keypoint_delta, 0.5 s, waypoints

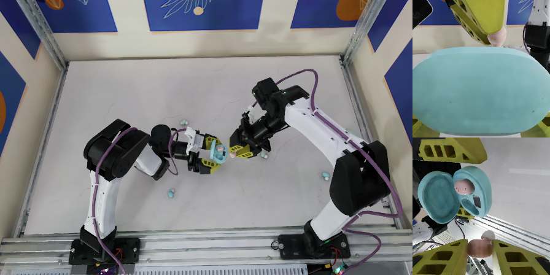R 70 792 416, -64 74 -21, 77 60 -22, 20. L 27 851 432, 99 0 -17, -17 -2 -99, 57. Camera 959, -1 86 51, 100 2 0

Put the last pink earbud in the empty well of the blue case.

R482504502494488491484486494 L500500500502500511498500490
